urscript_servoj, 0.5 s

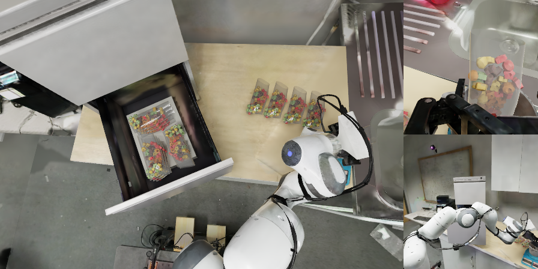R joints -34 53 -16 -73 -66 162 -84, 616 -650 141, 22 -79 -57, -97 -25 -3, 88. Camera 438 -208 952, 24 12 -96, 3 -99 -11
servoj([-0.5915, 0.9173, -0.2854, -1.2726, -1.1560, 2.8268, -1.4690])
rq_move(0)

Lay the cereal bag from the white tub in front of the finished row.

servoj([-0.6466, 0.9959, -0.2427, -1.1629, -1.1061, 2.8483, -1.5274])
rq_move(1)
